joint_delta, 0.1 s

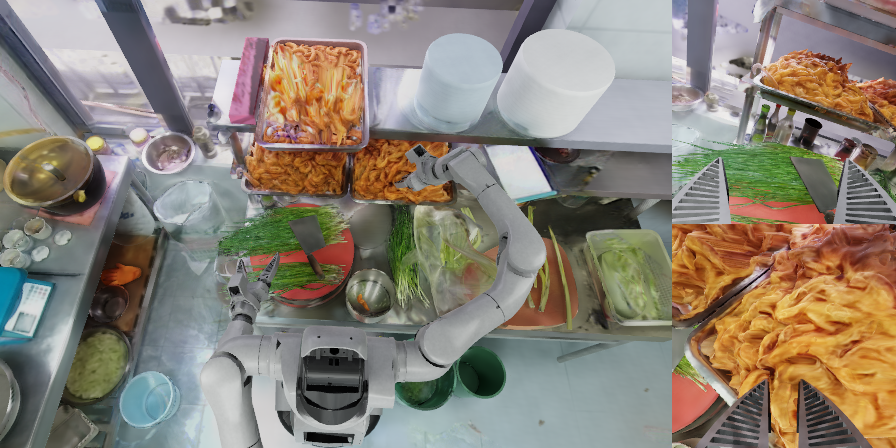R joints 30 -57 -96 -88 75 -60 23, 657 -222 413, 38 32 -86, 66 -75 1, 29. L joints 141 -16 -10 -167 -17 32 -12, 355 251 371, 93 -3 -38, 9 -95 30, 119. Camera -145 6 1602, 46 0 -89, 4 -100 2

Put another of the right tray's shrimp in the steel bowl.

R493506498505501504498501
